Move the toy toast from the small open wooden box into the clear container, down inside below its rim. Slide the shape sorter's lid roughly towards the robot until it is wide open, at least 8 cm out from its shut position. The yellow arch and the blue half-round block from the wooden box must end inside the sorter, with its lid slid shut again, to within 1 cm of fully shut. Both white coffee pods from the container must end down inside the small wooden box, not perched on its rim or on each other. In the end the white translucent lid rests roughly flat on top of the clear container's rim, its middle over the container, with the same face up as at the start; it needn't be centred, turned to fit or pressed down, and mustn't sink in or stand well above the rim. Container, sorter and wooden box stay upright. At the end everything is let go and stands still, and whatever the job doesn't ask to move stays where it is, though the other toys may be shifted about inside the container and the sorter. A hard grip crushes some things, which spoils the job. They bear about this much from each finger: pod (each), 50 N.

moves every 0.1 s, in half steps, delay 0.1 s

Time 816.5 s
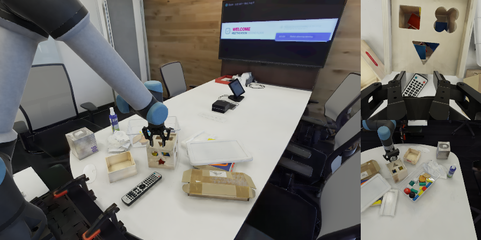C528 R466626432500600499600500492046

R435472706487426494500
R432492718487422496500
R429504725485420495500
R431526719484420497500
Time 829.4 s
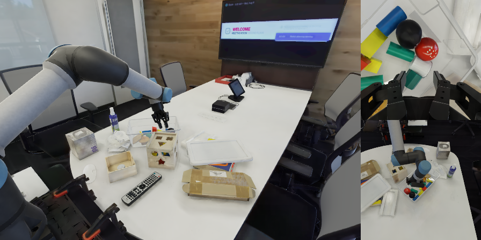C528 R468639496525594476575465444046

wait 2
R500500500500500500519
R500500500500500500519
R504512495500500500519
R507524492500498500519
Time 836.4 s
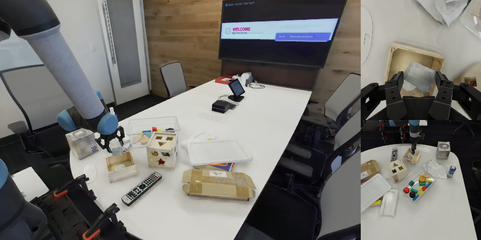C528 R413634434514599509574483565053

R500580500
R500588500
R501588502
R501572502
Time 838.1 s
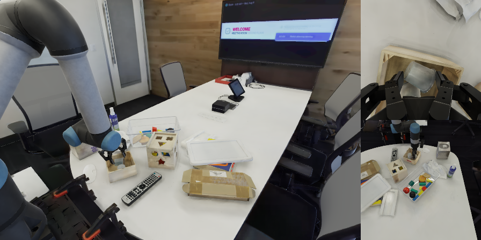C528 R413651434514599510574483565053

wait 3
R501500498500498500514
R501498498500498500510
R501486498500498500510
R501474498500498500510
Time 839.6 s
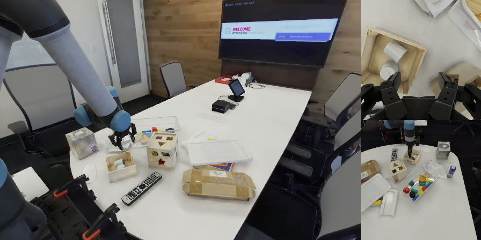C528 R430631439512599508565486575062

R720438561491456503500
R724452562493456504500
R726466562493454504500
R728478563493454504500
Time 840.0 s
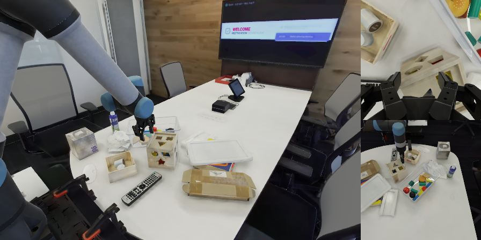C528 R455623446509599506551490586062

R728486561493454504500
R728492561493454504500
R728496561493454504500
R728498561492454506500
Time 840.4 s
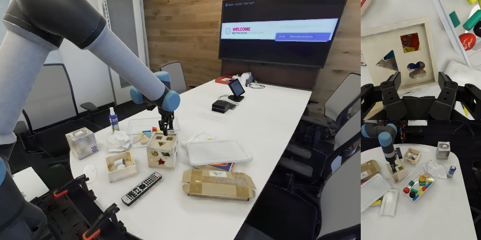C528 R482621454506600505533493594062

R728500561492454506500
R728502561492454506500
R724504560494456506500
R722506559494456506500
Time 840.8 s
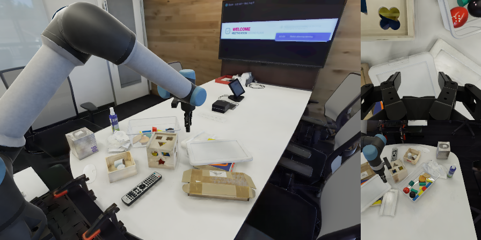C528 R510621462503600502515497599062

R697510554494460506500
R672512546496464505500
R630514533497472503500
R596514523497480503500
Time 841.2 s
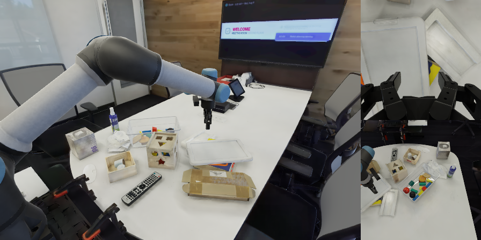C528 R534622469501600501498499600062

R563514513499488502500
R538514507499492502500
R522510503
R512506502
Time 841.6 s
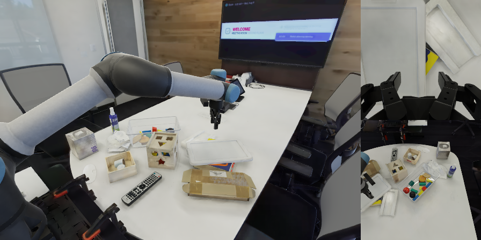C528 R543623471500600500491500600062

R506504500
hold
hold
hold
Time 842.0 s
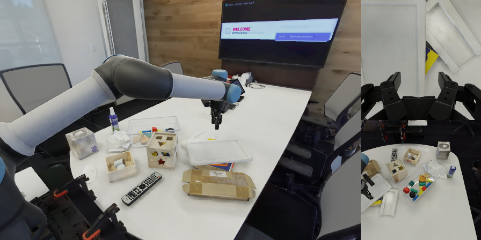C528 R544624472500600500490500600062

hold
hold
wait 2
R500500500500500500474
R500500500500500500474
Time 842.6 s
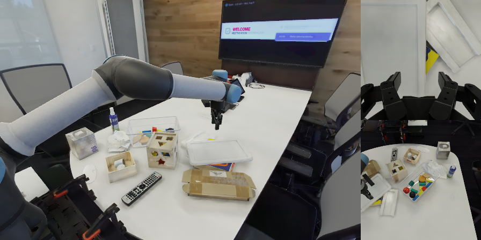C528 R544624471499600500490500600062

R498512499500500500474
R498524501
R498548501502500499486
R496568501
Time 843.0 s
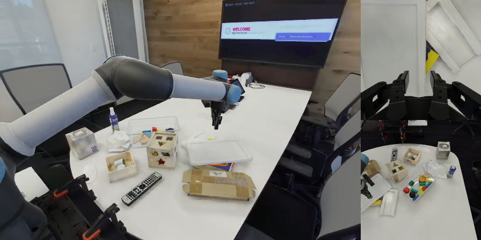C528 R544625471500600500490500600036

R495584503
R494594500
R496598501502500501500
R496600501
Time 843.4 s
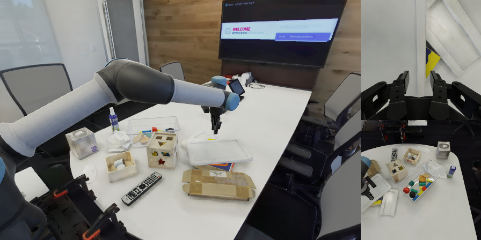C528 R544634472500600501490499600036

R496590501
R496578501
R496560501
R498546499
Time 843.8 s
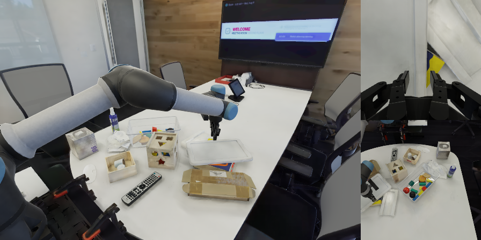C528 R544644472500600502490498600036

R498530501
R499520502
R499512502
R499506502
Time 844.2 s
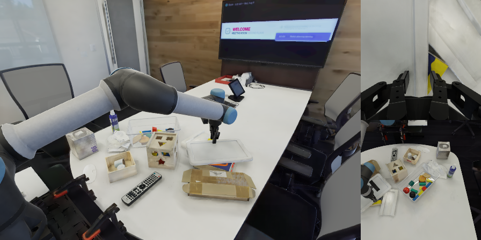C528 R544648472500600502490498600036

R499504502
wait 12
R500500500
hold
hold
hold
hold
hold
hold
hold
R500500500500500500464
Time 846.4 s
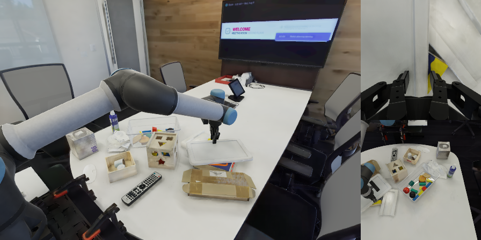C528 R544649472500600502490498600036

R500502500500500500464
R500502500500500500464
hold
R500500500500500500475
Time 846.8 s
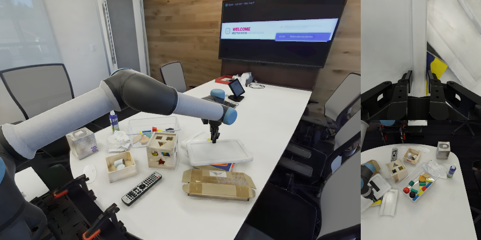C528 R544649472500600502490498600023

R498500499500500500478
R498500499500500500478
R499486504500500500479
R498472506
R490430518
R486390531
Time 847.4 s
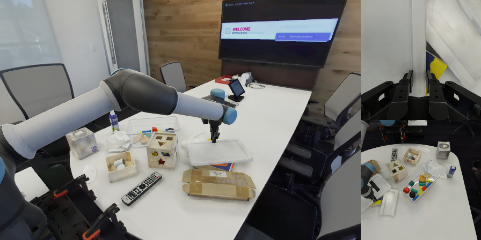C528 R544648472500600502490498600021

R465346552
R447314570
R413310586
R382314598501498498490
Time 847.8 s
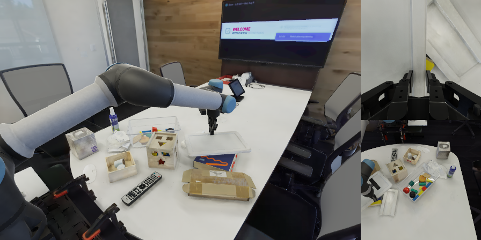C528 R540635477499600501490499600021

R349344605
R325372610501496498490
R304412608
R292442606499496498490
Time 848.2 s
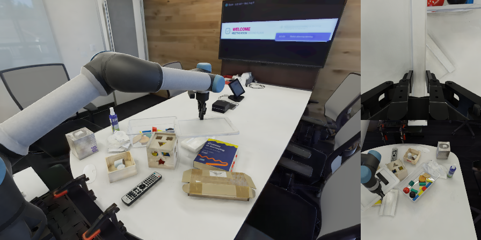C528 R523617489499600501489499599021

R283472601
R279494600499496498490
R276508597
R275518595501496498490
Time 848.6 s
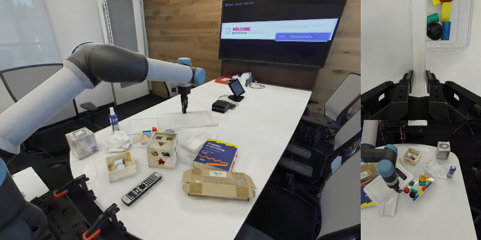C528 R497614502499600500488500599021

R275524593500496500490
R277528593500496500490
R299528585
R318532576500496500490
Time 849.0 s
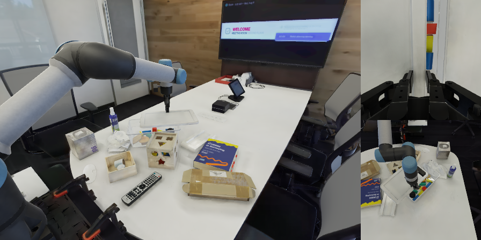C528 R470617513499600499486500599021

R359530559
R394526545
R432520530
R459516519
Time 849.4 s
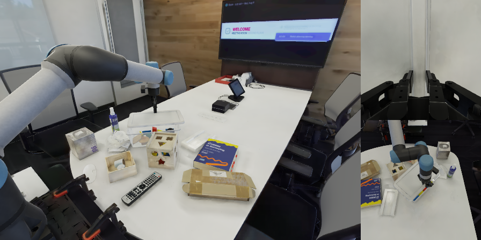C528 R452621521499600499484501599021

R479508513
R489504507
R496498505
R499496504
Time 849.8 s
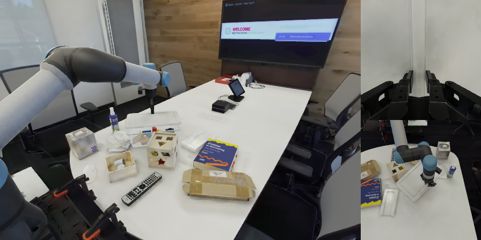C528 R448623522499600499484501599021

R501496504
R501496504
R501496502
R501496502
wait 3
R502512501
R502526501
R502538501
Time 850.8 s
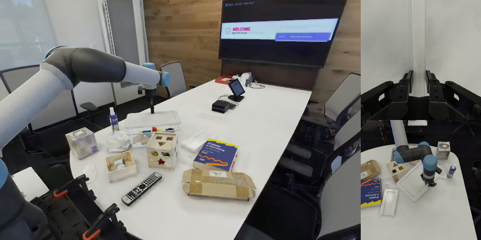C528 R448623523499600500484500599021

R502548501
R500548500498498499490
R501544498
R501534498
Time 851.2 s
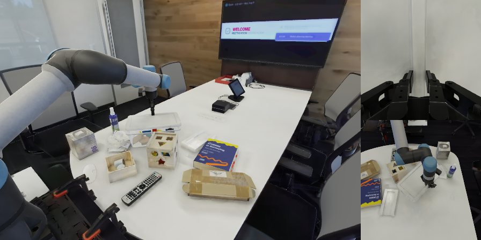C528 R448627523499600500484500599021

R501526498
R501518498
R501512498
R501508498
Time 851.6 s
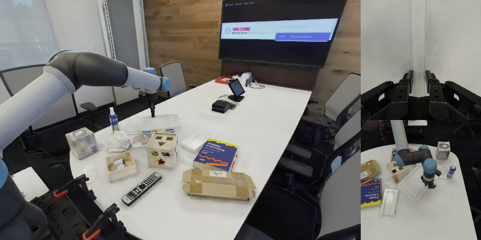C528 R448630523500600499484501599021

R501506498
R501506498
hold
hold
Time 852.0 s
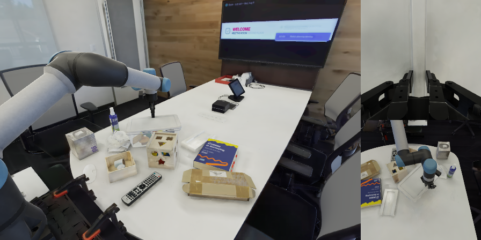C528 R448631523500600499484501599021

hold
hold
hold
hold
R500498500501500498514
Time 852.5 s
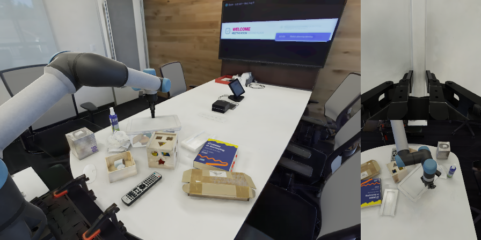C528 R448631523500600499483501599021

R500498500501500498511
R500486500500500500511
R498476499500500500511
R499442498500502500508
